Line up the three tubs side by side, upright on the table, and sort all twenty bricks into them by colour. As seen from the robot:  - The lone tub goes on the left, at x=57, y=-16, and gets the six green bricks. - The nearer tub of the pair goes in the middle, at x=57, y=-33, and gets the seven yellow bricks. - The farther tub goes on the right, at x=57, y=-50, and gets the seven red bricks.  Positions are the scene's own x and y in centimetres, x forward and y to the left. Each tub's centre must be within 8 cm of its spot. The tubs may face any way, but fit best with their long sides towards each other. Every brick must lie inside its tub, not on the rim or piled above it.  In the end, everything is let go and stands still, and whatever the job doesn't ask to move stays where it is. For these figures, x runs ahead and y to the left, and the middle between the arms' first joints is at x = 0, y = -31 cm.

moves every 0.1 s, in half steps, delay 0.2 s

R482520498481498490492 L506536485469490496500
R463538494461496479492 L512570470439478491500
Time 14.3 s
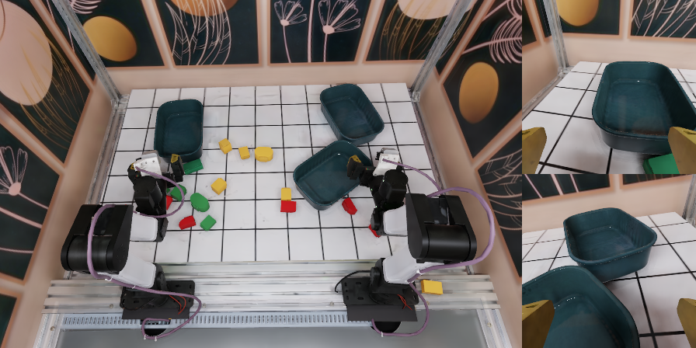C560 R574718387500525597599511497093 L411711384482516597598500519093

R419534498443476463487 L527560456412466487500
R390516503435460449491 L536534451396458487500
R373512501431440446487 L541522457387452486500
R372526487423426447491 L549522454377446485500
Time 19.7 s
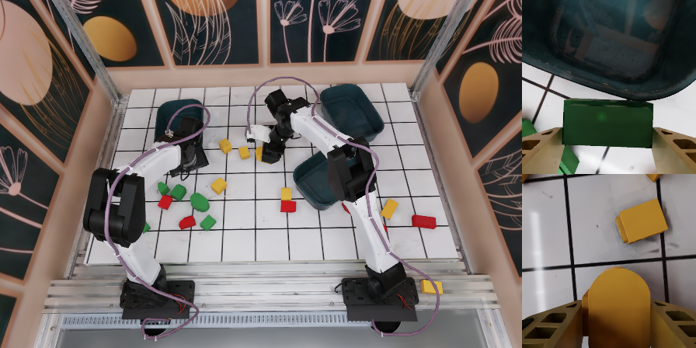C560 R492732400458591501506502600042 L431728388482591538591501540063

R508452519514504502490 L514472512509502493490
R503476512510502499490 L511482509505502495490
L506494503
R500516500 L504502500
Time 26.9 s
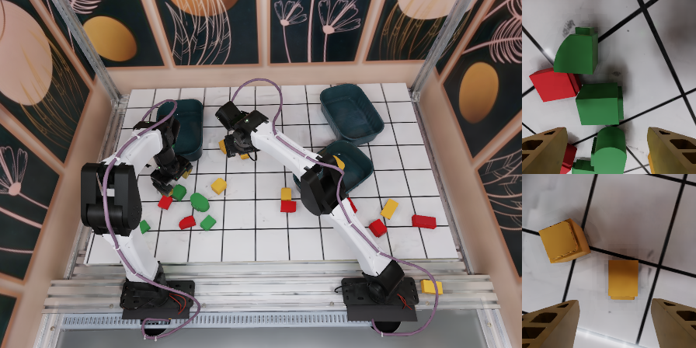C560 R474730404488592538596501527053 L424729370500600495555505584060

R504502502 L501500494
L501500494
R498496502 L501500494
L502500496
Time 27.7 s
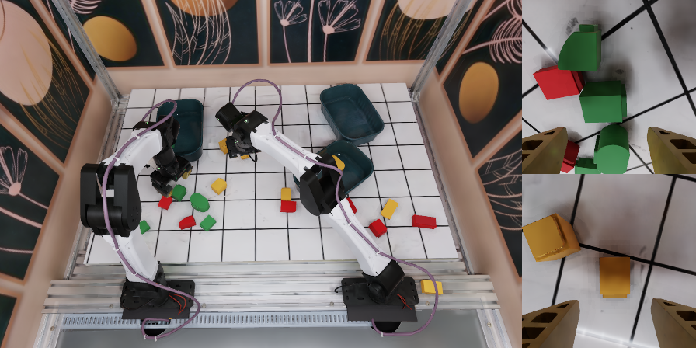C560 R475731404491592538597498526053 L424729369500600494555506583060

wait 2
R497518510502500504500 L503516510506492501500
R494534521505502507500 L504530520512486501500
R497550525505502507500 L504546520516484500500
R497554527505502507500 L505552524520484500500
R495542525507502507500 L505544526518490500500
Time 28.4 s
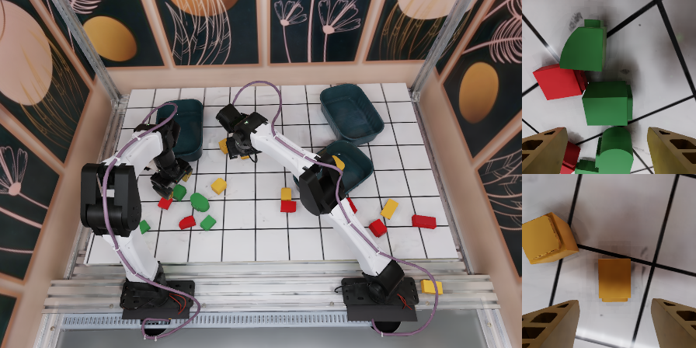C560 R476734404492592538597498526053 L424731367500600493553506585060

R492536517505500507500 L505532528518494500500
R493532511503500506500 L506520530516496500500
R497530506 L505520524514498498500
R498524504500500504460 L504512518510498499460
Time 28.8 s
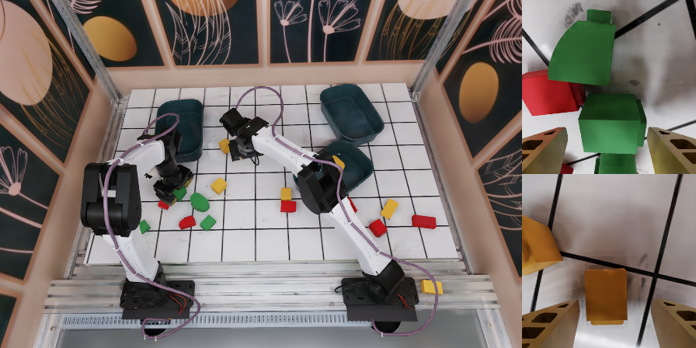C560 R477740407491592539597499524053 L424738367500600495549504587060

R500518500500500502460 L504508514506498499460
R495494495500498502466 L501494506502498502460
R494482487498498500471 L500488496498500502460
R497452478498498500471 L499456492496500502460
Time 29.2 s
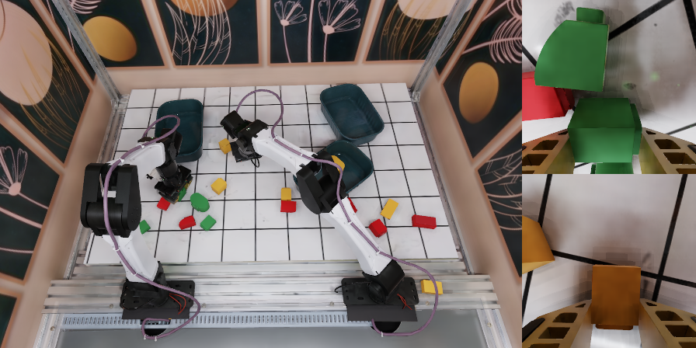C560 R477742407492592539597499524031 L424739367501600498549502587042

R501424472498498500471 L499426492
R497400476500498504490 L501406512506500501490
R492376485507498507490 L503400526512500501490
R487384490509498511490 L502434520508498501490
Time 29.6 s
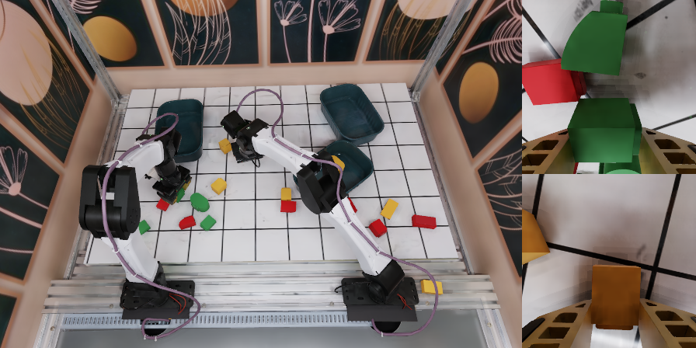C560 R478742405494593536597497524031 L424734365501600495549504587042

R489404489507498509490 L501466510
R490422487507498507490 L500488502
R488430487507498507490 L501492506
R488436487507498507490 L501492510
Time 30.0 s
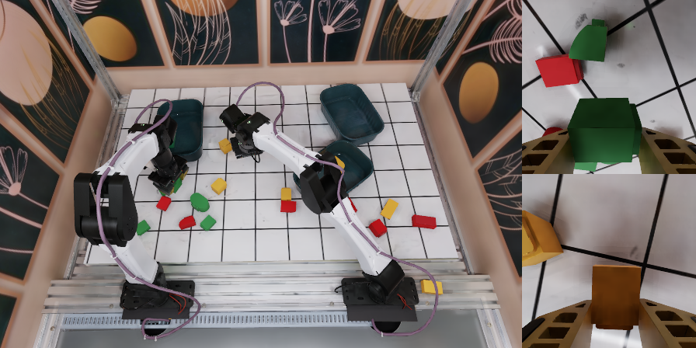C560 R478735405493593537597498524031 L424725367501600499549501587042

R489436489507498509490 L501492512
R489440491507498507490 L502492514
R493452495505498507490 L501496510
R498478496 L501498506
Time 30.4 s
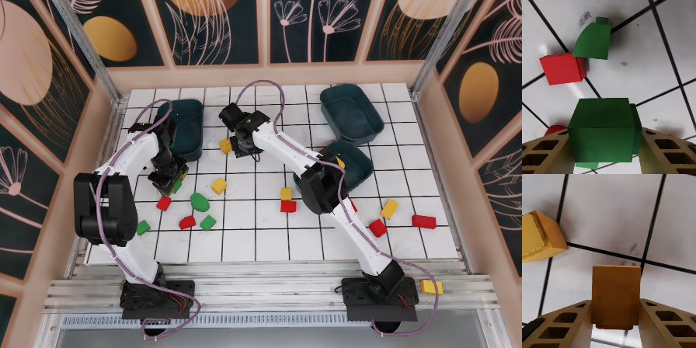C560 R477729404491592538597499524031 L424724368501600499549501587042

hold
R502516498
R502516498
R500514500
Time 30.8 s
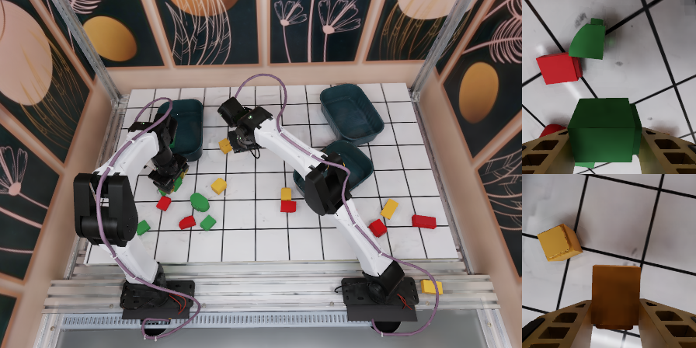C560 R477724404489591540597500525031 L425723368501600499549500587042

R500514500
R498510500
R498510500
R498510500
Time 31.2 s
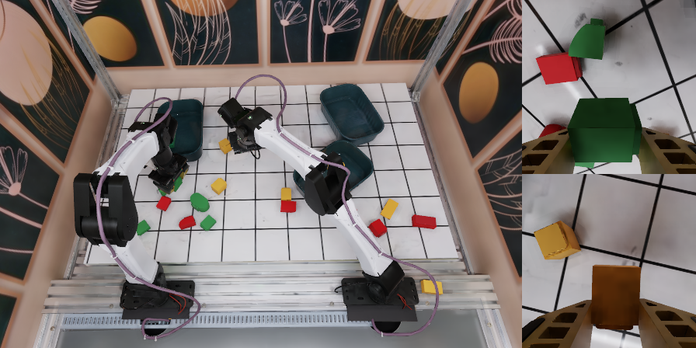C560 R477725404490591540597500525031 L425723368501600499548500587042

R498510500
R498510500
R520500502500494502490 L494488497490504501490
R541490503501488506490 L489472491482506502490
R592474479492480501490 L482446518482524500490
R628432474492474501490 L476434535482542500490
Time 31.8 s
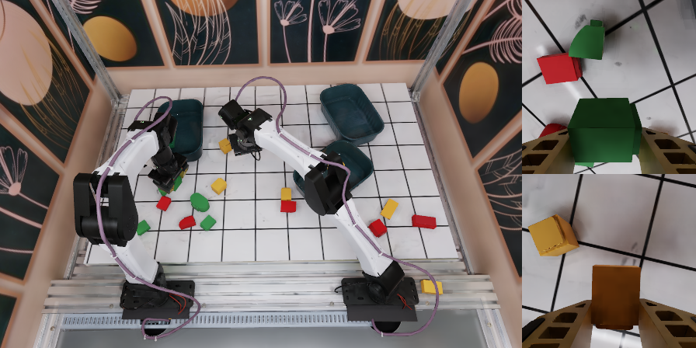C560 R480732400492594534596498527031 L425721370500600499549500587042

R655410465488470497490 L475444561486572498490
R663416452481464492490 L471462574486594498490
R664438438474458489490 L471494580486612498490
R668460423466454484490 L472516588486620498490
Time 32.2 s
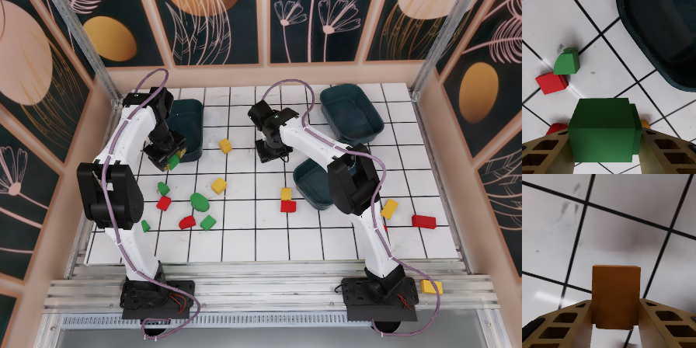C560 R501726395493597525594498533031 L424710382500600500566500575042

R668468423466454486490 L475540590492610501490
R667462429469454490490 L477556593500596502490
R654472443479460492490 L480586571502572502490
R642484456487464495490 L483608558504552502490
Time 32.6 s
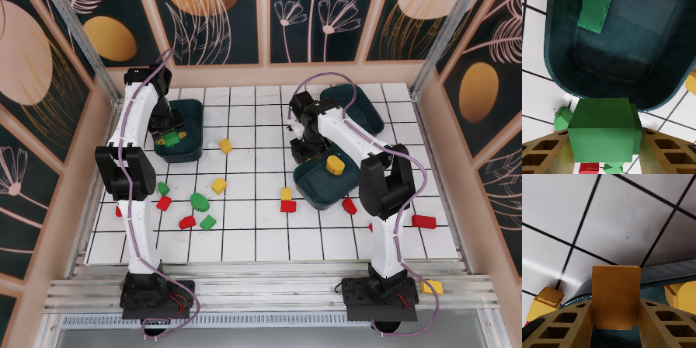C560 R528721388497599510589498546031 L421710401500600502594499533042

R613518472496470497490 L484610536506530501490
R591542487504476500490 L485610526508514499490
R562568494506482501490 L486594516506506499490
R546580500508488503490 L488566514508504499490
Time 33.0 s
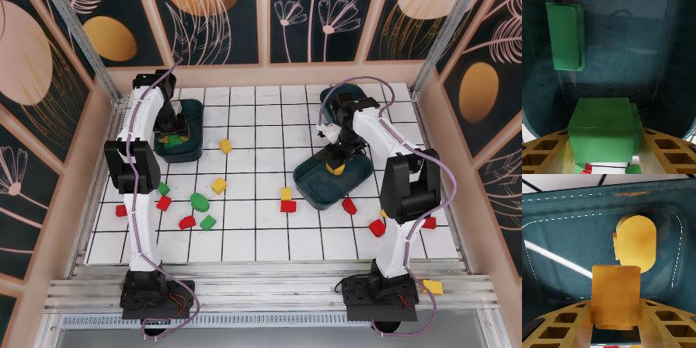C560 R553724381500600500583500556031 L420727407500600499600500509042

R529566505508490503490 L488538514508502499514
R521552506506494503490 L488526503504502498512
R511532505504494502514 L496470486498502498511
R506526499498496502512 L502424468492502499500
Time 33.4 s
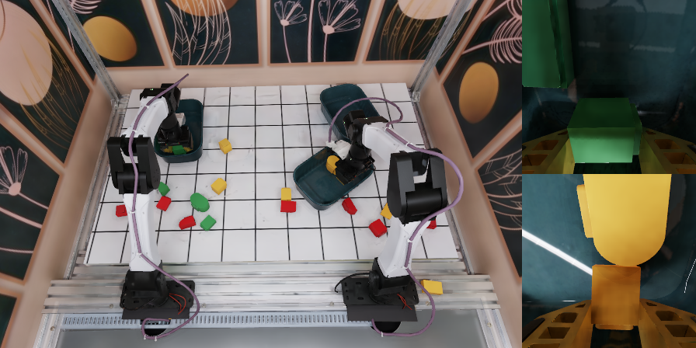C560 R560736377500600499581501558031 L420735407500600499600500508053

R501462488498496500511 L501390472494496503500
R498404480500498498500 L500372480500490504500
R501372476500506498500 L521380504517478508500
R506348479502514500500 L549396520531468510500
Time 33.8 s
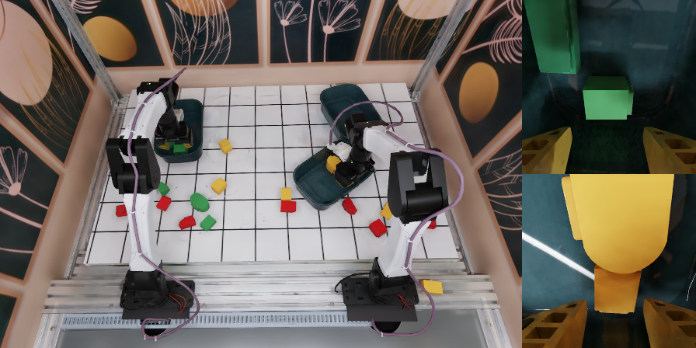C560 R561736377500600498581501558042 L420723407499600500600501509053

R520370467500534500500 L591442523540450513500
R532406452494552501500 L616472528550434514500
R550448429488578501500 L628506527554426514500
R567470423488598503500 L627528533556422511500
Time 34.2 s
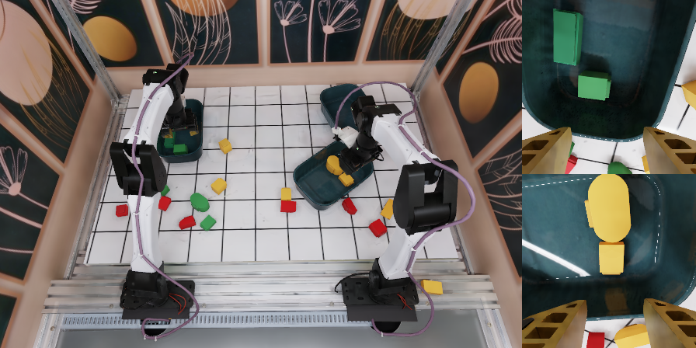C560 R561718378499600505586498552042 L429714408491599509597507523053

R575494424490612503505 L611538537549434506500
R578514428490620503505 L595544539542448501500
R576530428488620501508 L552564532524466501500
R576538432488616499506 L520578528510480501500
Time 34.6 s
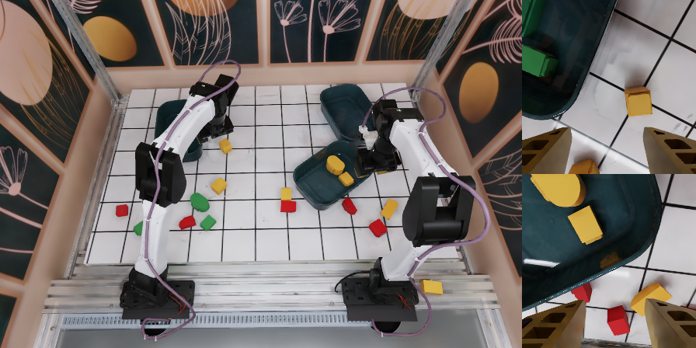C560 R571715368500600501600500508045 L453716408479594526587506548053

R573542441496596498508 L495560525504486502500
R570544449502574496505 L488542518502490502500
R548542464503544496500 L488532516502494502500
R528538478502522498500 L488526514502494502500
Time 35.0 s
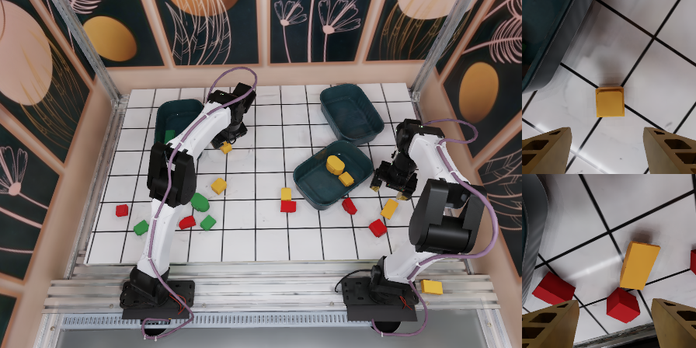C560 R584723356498600491589498454055 L460723410477593529583503556053

R514520496504508498500 L488526514
R510508503506504497500 L485526512
R508500503504504498500 L487526510
R506498499 L489522505
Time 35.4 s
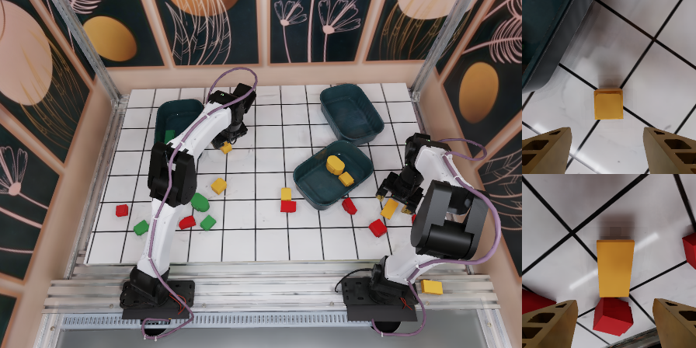C560 R587729351497600491582497443056 L460724410477593530582502557053

R506498497 L494514503
R506498497 L500504500
R506498497
R504498498
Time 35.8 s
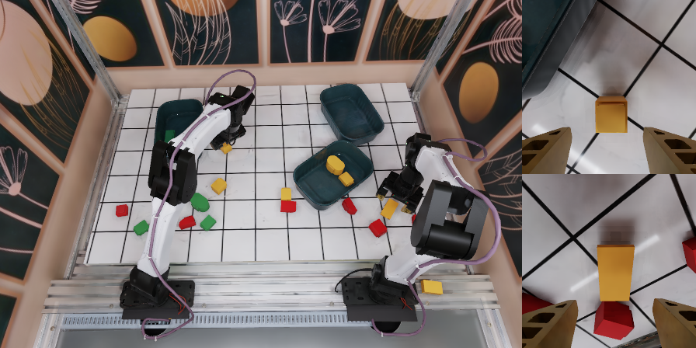C560 R588729352498600492582497443056 L458727411475592530581503558053

R502498498
hold
hold
hold
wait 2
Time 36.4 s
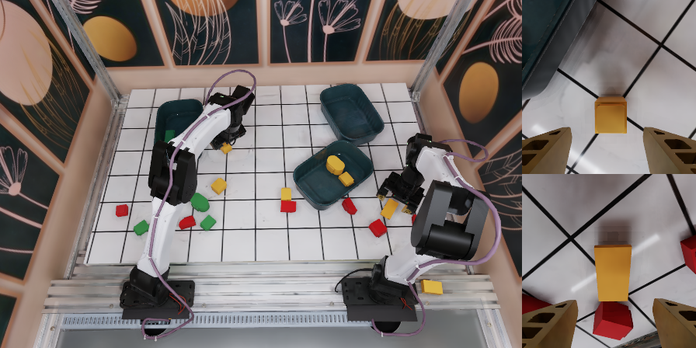C560 R588729352498600492581497442056 L458727412475592530581503558053

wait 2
R503516512510500497500 L503510510506500497500
R509534525517500494500 L505524524511498495500
R509550523519500494500 L501536526513498494500
R509556525521502493500 L498536532515496494500
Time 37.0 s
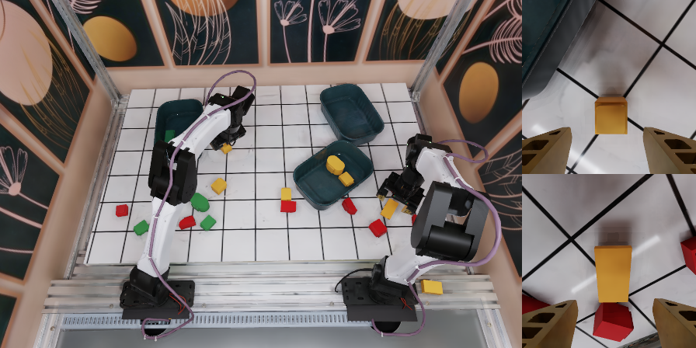C560 R588731351498600494581498442056 L458730411475592529581503558053

R509548521517502494500 L493530529513496494500
R506536519515500494500 L491520527511496495500
R506524519512500497500 L489514522510498497500
R505520511508500497500 L490512515508498497500
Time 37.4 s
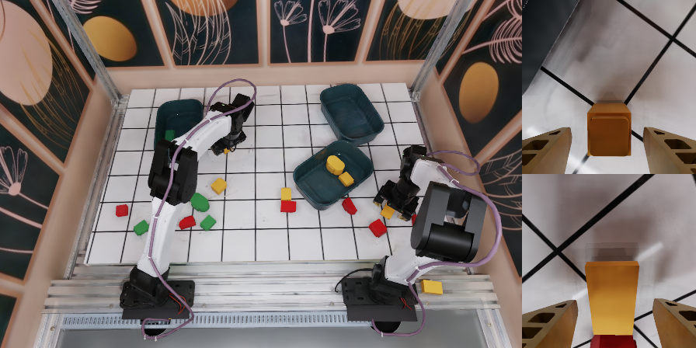C560 R588739351500600499581499441056 L458736412476592531581501559053

R503512506504500498460 L491506511504498500460
R502508500500500500460 L493496509504500500460
R499494494496500500463 L500484502502500500466
R497486488494500501471 L505476493500502500471
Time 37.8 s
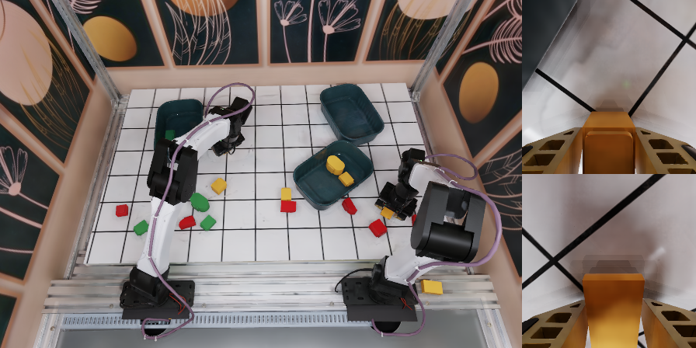C560 R588742351501600501581500441030 L457739412476592532580500560030

R496454484492500503472 L506446487498502502471
R496424482492500503472 L510416481498500502471
R500406500498498500490 L513390490504500500490
R503406512504498500490 L522376497511500495490
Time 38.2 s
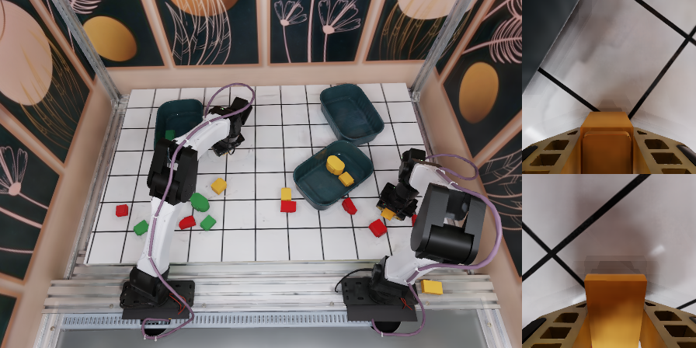C560 R588739350500600500581500441029 L456738412475592530580502560030

R500440504 L518398498511502495490
R497470492494498501490 L510416497509502495490
R495488489492498501490 L506432497508500497490
R497490492492498501490 L506438501508500497490
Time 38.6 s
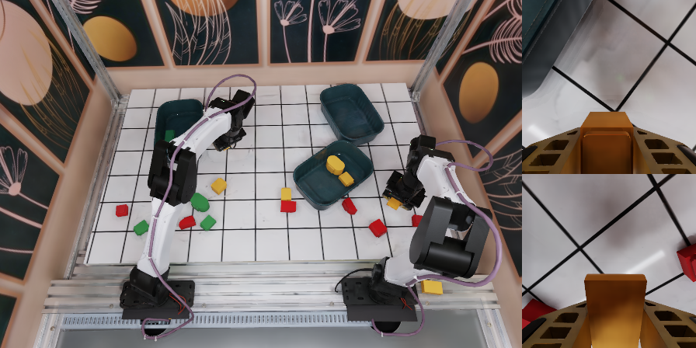C560 R589727353502600505581502441029 L458730411475592530580502560030

R498490496 L506438503509500495490
R500490498 L507444505509502495490
R500492500 L506450503508502497490
L506460503508502497490
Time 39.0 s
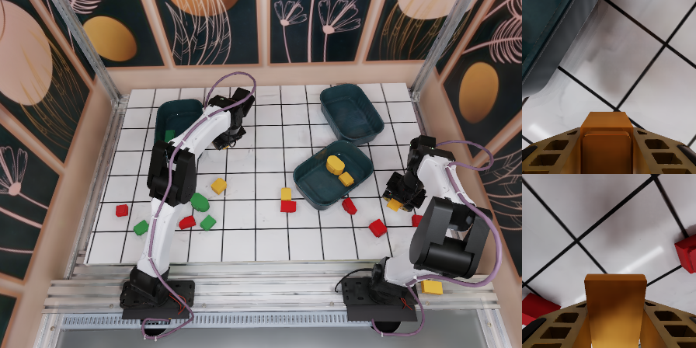C560 R589726352501600503581501441029 L458728411475592530580502560030

L504476502
L502496498
L498508498
R502504502 L498514498
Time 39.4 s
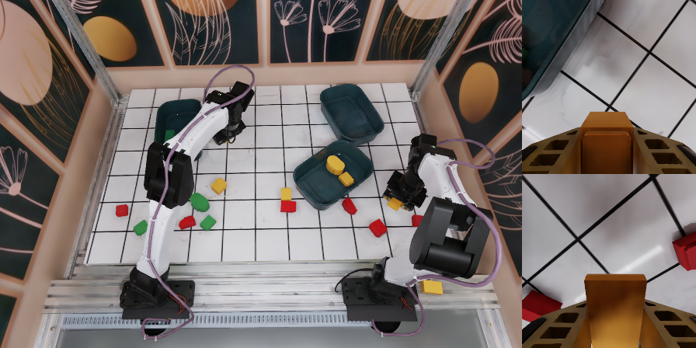C560 R589725352501600502581501441029 L459721412477591535580497560030

R502504502 L498514498
R502504502 L498514498
R500504502 L498514498
L498514498
L498512498
L500510500
